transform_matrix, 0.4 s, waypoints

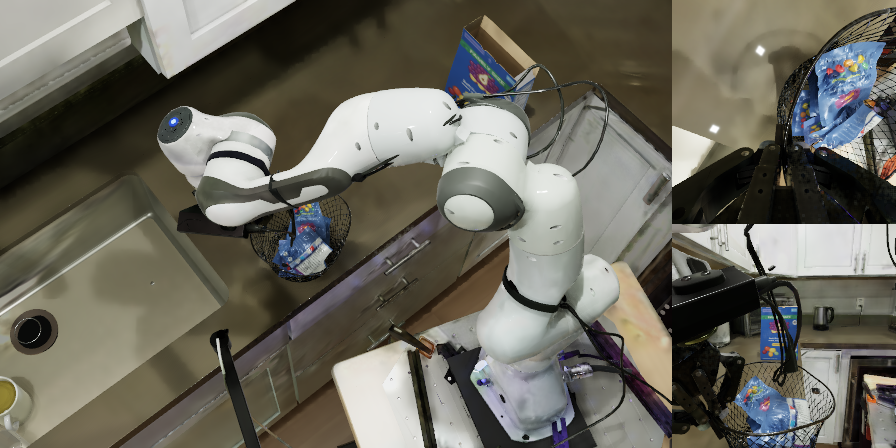R 370 392 131, -18 -27 -94, -54 -78 33, 3. Camera -312 486 1575, 40 -15 -90, -34 -94 0
matrix: 0.823 -0.538 -0.183 0.370 -0.568 -0.777 -0.272 0.392 0.004 0.327 -0.945 0.131; gripper: 0.003

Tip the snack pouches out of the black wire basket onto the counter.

matrix: 0.822 -0.539 -0.185 0.372 -0.570 -0.776 -0.271 0.394 0.003 0.328 -0.945 0.131; gripper: 0.000
